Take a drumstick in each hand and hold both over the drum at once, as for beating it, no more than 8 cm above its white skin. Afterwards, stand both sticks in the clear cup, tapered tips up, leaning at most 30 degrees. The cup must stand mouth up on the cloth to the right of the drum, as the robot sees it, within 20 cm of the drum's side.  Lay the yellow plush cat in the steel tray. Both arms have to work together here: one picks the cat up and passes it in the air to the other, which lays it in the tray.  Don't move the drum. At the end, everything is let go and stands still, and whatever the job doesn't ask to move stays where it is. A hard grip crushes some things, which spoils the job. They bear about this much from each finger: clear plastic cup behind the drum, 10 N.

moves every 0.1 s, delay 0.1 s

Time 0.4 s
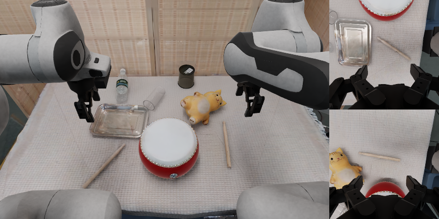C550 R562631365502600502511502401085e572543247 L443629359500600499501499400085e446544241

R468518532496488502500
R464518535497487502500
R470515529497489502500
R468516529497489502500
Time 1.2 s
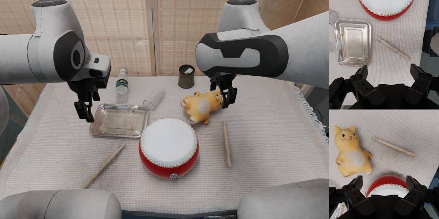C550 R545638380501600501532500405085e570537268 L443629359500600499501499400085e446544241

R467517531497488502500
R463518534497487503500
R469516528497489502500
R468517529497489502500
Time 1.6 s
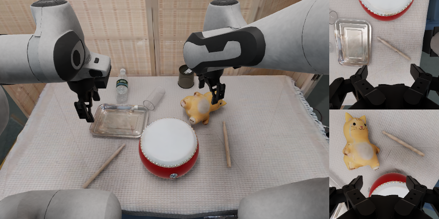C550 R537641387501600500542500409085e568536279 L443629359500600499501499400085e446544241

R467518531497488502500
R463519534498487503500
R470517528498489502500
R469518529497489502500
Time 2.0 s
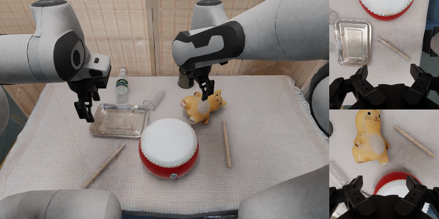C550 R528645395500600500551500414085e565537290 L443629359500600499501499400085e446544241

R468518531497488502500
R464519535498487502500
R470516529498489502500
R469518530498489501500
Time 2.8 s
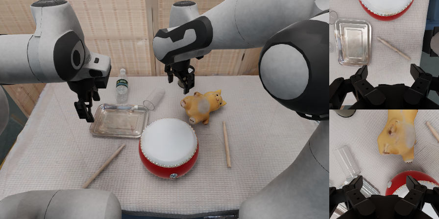C550 R511651409497600498568500426085e559543310 L443629359500600499501499400085e446544241

R472519532499487499500
R468519535499486499500
R474517529498488499500
R473518529498488499500
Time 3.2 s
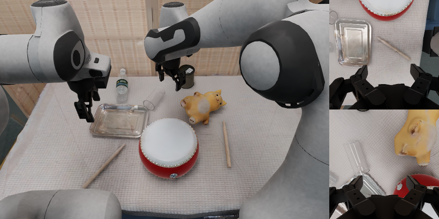C550 R502655417496600498575502434085e555548319 L443629359500600499501499400085e446544241

R472519531497487499500
R469519534498486498500
R475516527498489498500
R475523527498489498500
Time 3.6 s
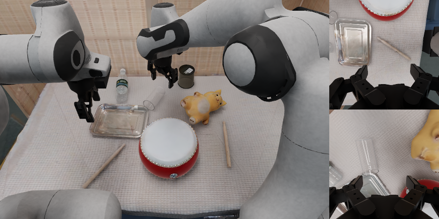C550 R494658425496600497581502442085e551554327 L443629359500600499501499400085e446544241

R477528525498489498500
R478530525498489499500
R484524519498492499500
R489525515498494498500
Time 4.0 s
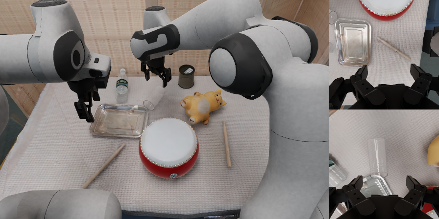C550 R487665430496600497586502449085e548561334 L443629359500600499501499400085e446544241

R494523510499495498500
R495522507499495498500
R496521505499496498500
R496519506499496498500
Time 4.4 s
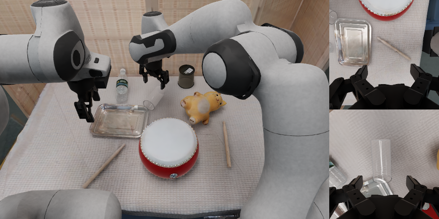C550 R486670432497600495587501451085e546566338 L443629359500600499501499400085e446544241

R496517506500496499500
R496516507500496499500
R496516507500496499500
R496516507501497499500
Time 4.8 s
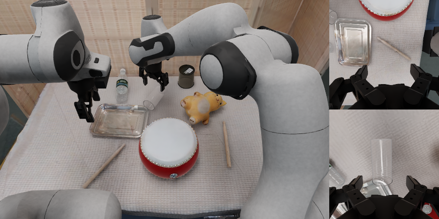C550 R486673432497600494588500452085e545568339 L443629359500600499501499400085e446544241

R496515506501497499500
R496512506501497499500
R497509505501497499500
R497507505501497499500
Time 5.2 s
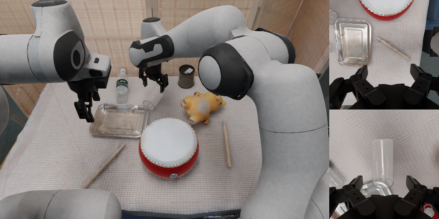C550 R485676433497600494588500452085e545569340 L443629359500600499501499400085e446544241

R498506505
R498506505
R498506504
R498505503
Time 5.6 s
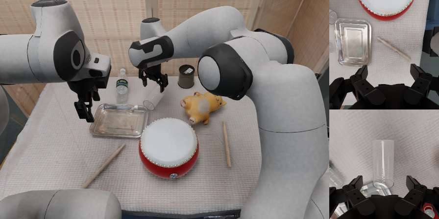C550 R485676433498600495589500454085e545570341 L443629359500600499501499400085e446544241

R499503502
hold
hold
hold
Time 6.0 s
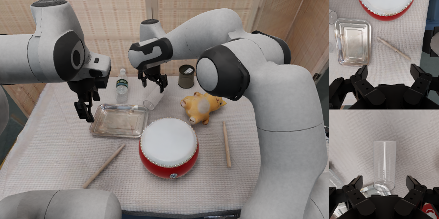C550 R484677434498600495589500454085e544571342 L443629359500600499501499400085e446544241

hold
R501499498
R501499498
R501499498
R501499498
R501499498
R501499498
R505512505
R509525512
R509527513
R511536520
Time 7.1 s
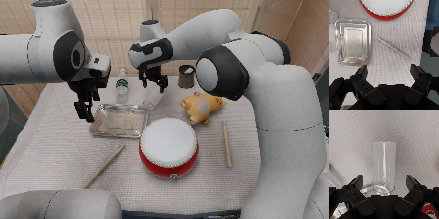C550 R486680435498600495589499454085e544573343 L443629359500600499501499400085e446544241

R511540525500501500500
R509534524
R508535525
R508536526
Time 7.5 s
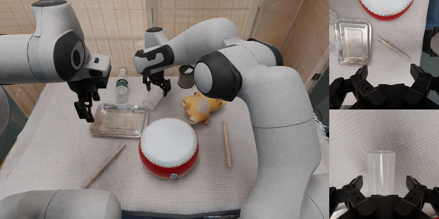C550 R489690439498600494589499454085e544580347 L443629359500600499501499400085e446544241

R505530521
R503524517
R501515512
R500507509
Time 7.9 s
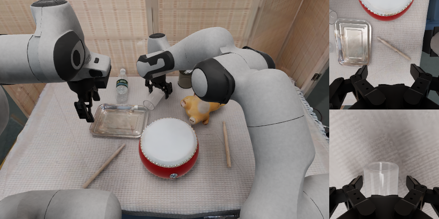C550 R490698442498600494589499454085e544586350 L443629359500600499501499400085e446544241

R500503508
R500501507
R500502506501501500475
R500503506501501500475
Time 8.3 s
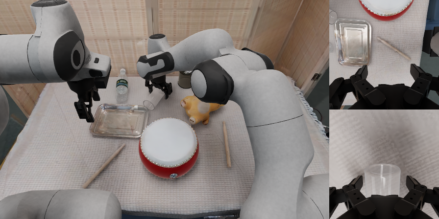C550 R490698443498600494589499453084e543587350 L443629359500600499501499400085e446544241

R501503505501500500476
R500503504501500500490
R500503503
hold
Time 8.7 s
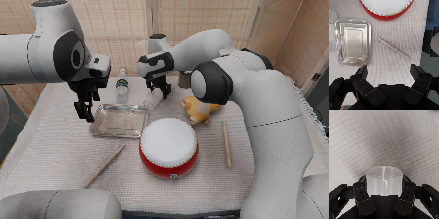C550 R490699444498600495588500453060e543588351 L443629359500600499501499400085e446544241

hold
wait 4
R498497495
R497496492
R493496485
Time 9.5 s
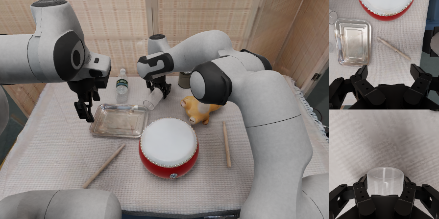C550 R490699445498600495589500454060e543588350 L443629359500600499501499400085e446544241

R491496479
R491496474
R493495473
R496493474499503500500
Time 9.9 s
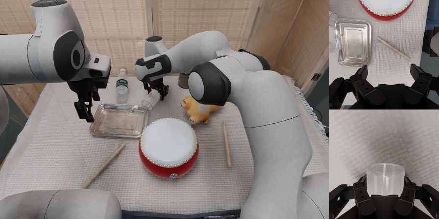C550 R486700441498600496590500456060e542587350 L443629359500600499501499400085e446544241

R498494476499503500500
R499494478499504500500
R499495479499504500500
R499495481499504500500
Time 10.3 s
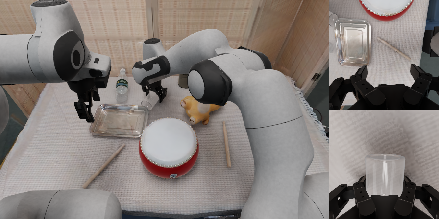C550 R484700438498600496590500456060e541585348 L443629359500600499501499400085e446544241

R499495481499503500500
R499496480498503500500
R500496482498503500500
R500496484498503500500
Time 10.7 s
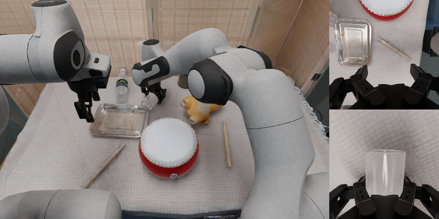C550 R484700436498600496590500456060e541583348 L443629359500600499501499400085e446544241

R501496485499504500500
R501496486499504500500
R501496486499503500500
R501496486498503500500
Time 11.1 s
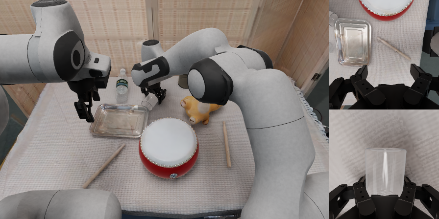C550 R484700436498600496589500455060e541583347 L443629359500600499501499400085e446544241

R501496488
R501497491
R502498495
R501500498
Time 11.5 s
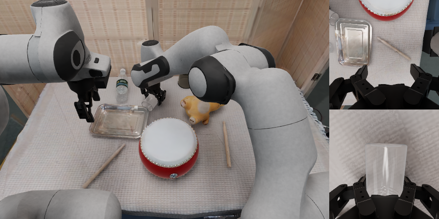C550 R484699432498600495588499453060e541581346 L443629359500600499501499400085e446544241

hold
R500501502
R500501502
R499501502
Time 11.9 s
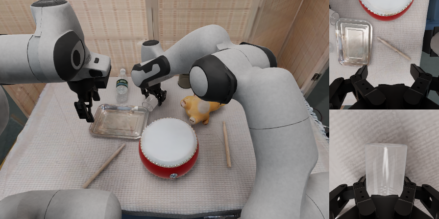C550 R484698432498600495588499453060e541580346 L443629359500600499501499400085e446544241

R499501502
R499501501
R499502501
R499502501
R499502502
R499500502
R499498502
R500494504
R501490505
R502480506
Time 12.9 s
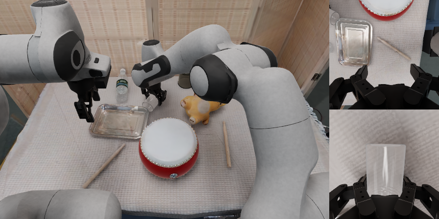C550 R484698433498600495588500453060e542580346 L443629359500600499501499400085e446544241

R502471505
R504456506
R507444507
R507432507
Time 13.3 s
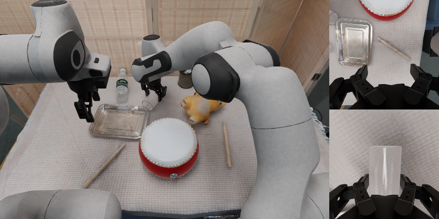C550 R485690436497600496588501452060e543577345 L443629359500600499501499400085e446544241

R507425506
R505445501
R502467498
R500488495
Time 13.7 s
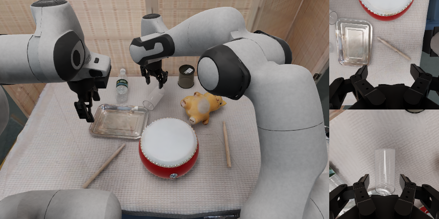C550 R486671438498600498588501452060e545571342 L443629359500600499501499400085e446544241

R499500494497499500500
R500503494497499500500
R500502495
R499501496
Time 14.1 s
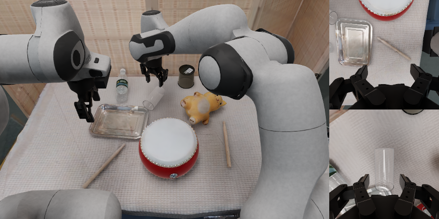C550 R486671437498600496588500452060e545570341 L443629359500600499501499400085e446544241

hold
hold
hold
hold
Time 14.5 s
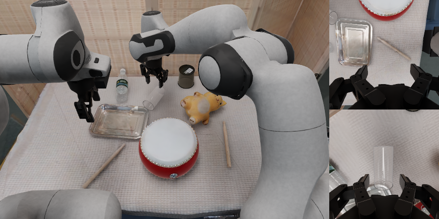C550 R486671437498600495588499453060e545570341 L443629359500600499501499400085e446544241

hold
hold
hold
hold
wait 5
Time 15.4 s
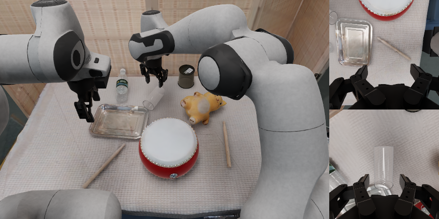C550 R486671437498600495588499453060e545570341 L443629359500600499501499400085e446544241

R492504488502500500484
R485506476503500499484
R479509464505500498484
R483507466505501497500
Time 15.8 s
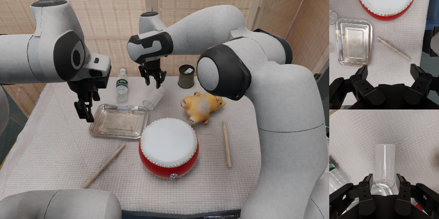C550 R482673434498600496589500454044e543570340 L443629359500600499501499400085e446544241

R486504461506502496500
R490502460507502495500
R490502457508502495500
R496500466507502496500
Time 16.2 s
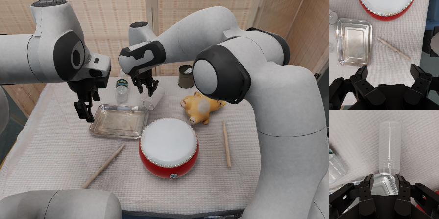C550 R474676423500600498589500454043e541567336 L443629359500600499501499400085e446544241

R502511475507501496500
R507522484506501497500
R510535492505501497500
R510544496504501498500
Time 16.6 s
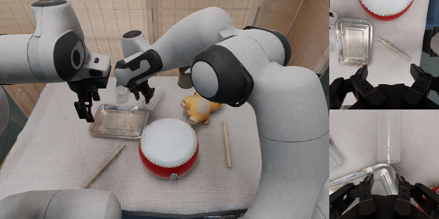C550 R473681417501600501589499453043e539565334 L443629359500600499501499400085e446544241

R509540503504501498500
R509533508504501499500
R510520514504501499500
R510508518504501499500
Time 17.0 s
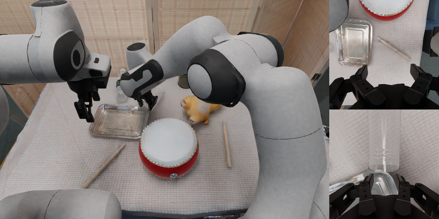C550 R476692418502600501588498453043e538568336 L443629359500600499501499400085e446544241

R510500522504500499500
R510498524504500500500
R512499524503499500500
R513501523
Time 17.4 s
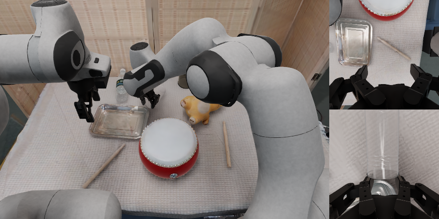C550 R479691424502600503587500451043e538570338 L443629359500600499501499400085e446544241

R509502516
R505503508
R501502503501498498540
R500501500501498498540
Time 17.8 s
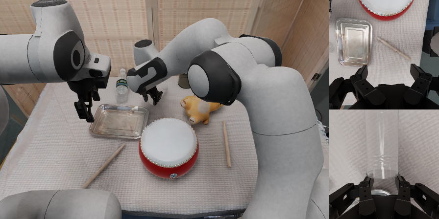C550 R481692427501600504587500451044e539572340 L443629359500600499501499400085e446544241

R500500500501498498540
R500500500501498499529
R500500500501498499518
R500501500501499499506
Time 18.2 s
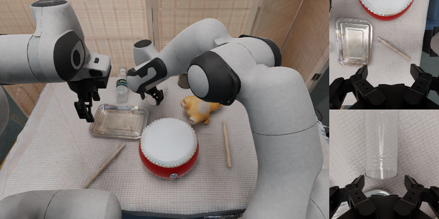C550 R481692428502600504588500452084e539572340 L443629359500600499501499400085e446544241

hold
hold
hold
hold
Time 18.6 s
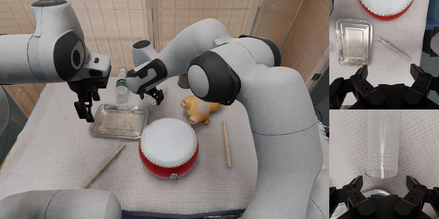C550 R481692427503600504589499453084e539572340 L443629359500600499501499400085e446544241

hold
hold
hold
R506503511499500501500
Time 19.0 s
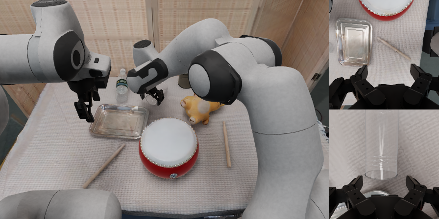C550 R481692428503600504588500452084e540573341 L443629359500600499501499400085e446544241

R514506524497500502500
R520509535496499502500
R523511542495498503500
R520512542494498504500
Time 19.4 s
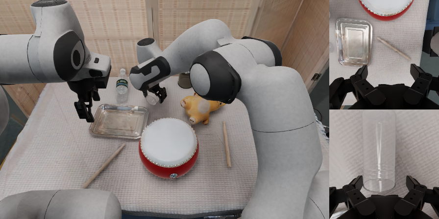C550 R487693435503600503587498451084e542577344 L443629359500600499501499400085e446544241

R514511538494498505500
R507509531495498505500
R501507524496498505500
R497505518496497505500
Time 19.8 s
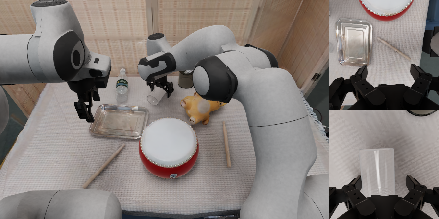C550 R494697446502600499587498450084e544585350 L443629359500600499501499400085e446544241

R496504514496497505500
R495502511497497505500
R496501510497497505500
R496501508497497504500
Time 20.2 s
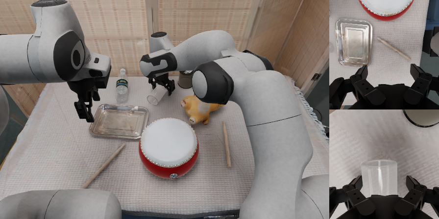C550 R495698450501600498587498451084e545590352 L443629359500600499501499400085e446544241

R496501507497497504500
R495502507498498504500
R494502506498498504500
R493501503498497504500
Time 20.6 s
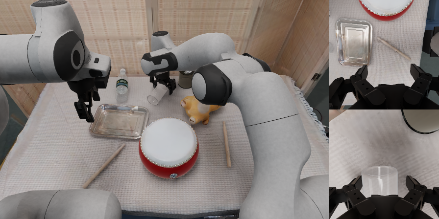C550 R496699452501600497587498450084e545593353 L443629359500600499501499400085e446544241

R493500501498497504500
R492499500498497504500
R492498499498497504500
R492498499498497504500
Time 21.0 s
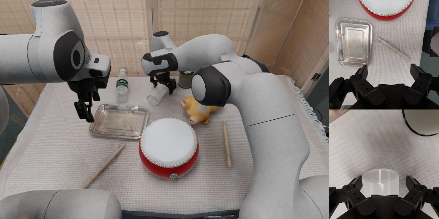C550 R496699453501600497587498450084e545595354 L443629359500600499501499400085e446544241

R492498498498497504500
R494498499498497503500
R496499500
R498500500
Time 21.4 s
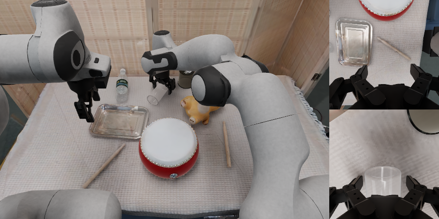C550 R495699453498600495588500453084e545595354 L443629359500600499501499400085e446544241

hold
hold
hold
hold
